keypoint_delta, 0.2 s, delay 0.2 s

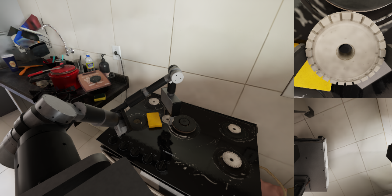R 569 519 -149, 2 100 3, 63 1 -77, 82. L 123 546 602, 0 100 0, 29 0 -96, 68. Base. Head 51 34. Camera 623, 0 56 83, 100 -1 0

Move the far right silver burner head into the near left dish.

R500500500500500500500500500 L388502532496499513503499488 B500500500 E500500
